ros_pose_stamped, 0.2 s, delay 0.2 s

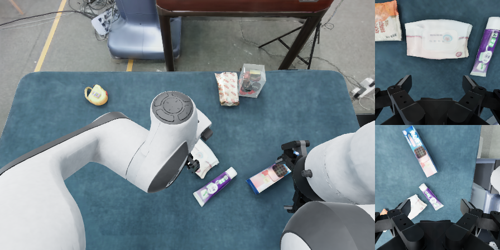R 338 -249 314, 3 2 -100, -100 0 -3, 85. L 452 -22 136, 0 0 -100, -75 -66 0, 85. Camera 288 -40 770, 39 -1 -92, -3 -100 0
right_pose: {position: {x: 0.3380, y: -0.2490, z: 0.3138}, orientation: {x: -0.709, y: 0.705, z: -0.006, w: 0.019}}
right_gripper: {position: 0.0850}
left_pose: {position: {x: 0.4522, y: -0.0221, z: 0.1356}, orientation: {x: -0.911, y: 0.412, z: -0.002, w: 0.000}}
left_gripper: {position: 0.0849}

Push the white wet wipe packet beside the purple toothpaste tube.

finished: true
